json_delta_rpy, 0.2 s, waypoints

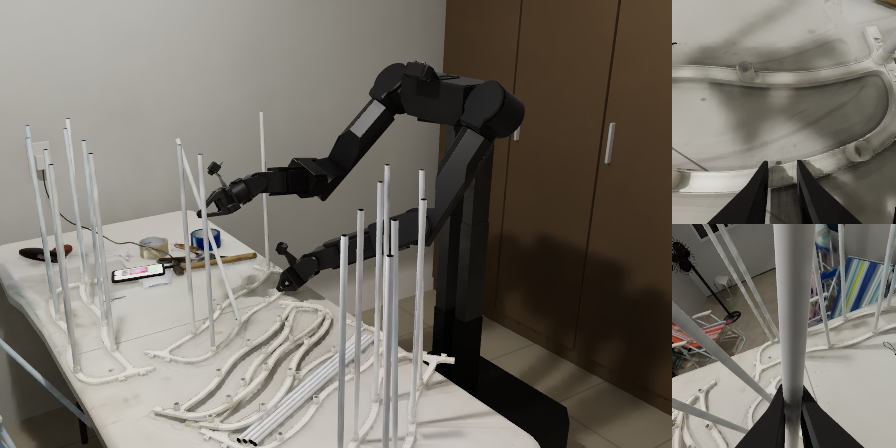R 687 -166 309, 93 -5 -35, -16 -94 -29, 10. L 436 -191 21, 35 -65 -68, -87 -49 1, 22. Camera 1376 1486 921, -53 -78 -34, -83 56 0

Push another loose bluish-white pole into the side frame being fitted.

{"right": {"position": {"x": -9.7, "y": 15.3, "z": -4.5}, "rotation": {"roll": -5.0, "pitch": -0.5, "yaw": -0.7}, "grip": 0.00}, "left": {"position": {"x": -5.1, "y": 4.5, "z": -8.0}, "rotation": {"roll": 1.2, "pitch": 0.3, "yaw": -0.1}, "grip": 0.23}}
